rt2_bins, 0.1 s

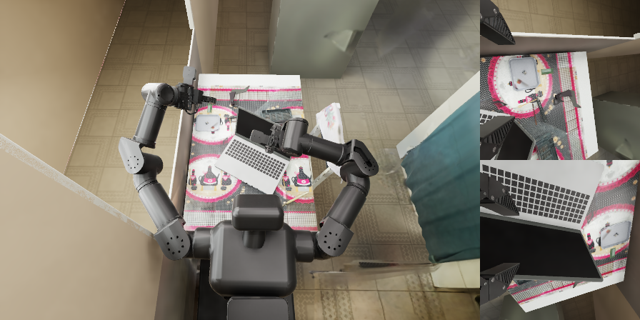R 527 -103 241, 57 9 -82, 80 -29 53, 80. L 673 232 346, 56 -10 -83, -17 -99 0, 108. Camera -130 46 1295, 45 0 -89, 1 -100 1

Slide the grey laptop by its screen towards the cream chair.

0 140 134 136 130 120 117 47 128 128 128 128 128 128 0
